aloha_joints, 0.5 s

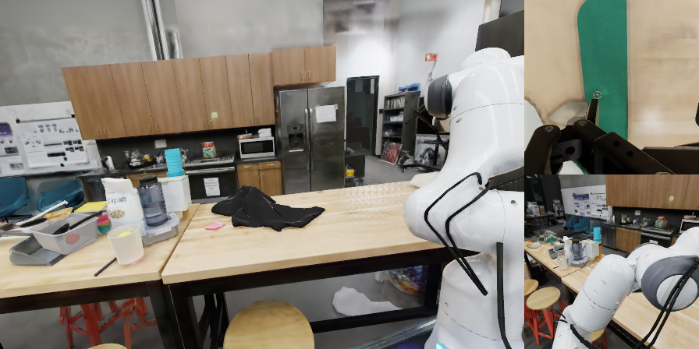R joints -49 30 -11 -85 8 114 -50, 373 -585 116, -1 3 -100, 21 98 3, 88. Camera -216 455 451, 94 -24 -25, -27 -96 -9
[-0.855, 0.521, -0.195, -1.483, 0.144, 1.989, -0.879, 1.00]

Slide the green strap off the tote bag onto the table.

[-0.901, 0.617, -0.186, -1.303, 0.145, 1.931, -0.996, 1.00]
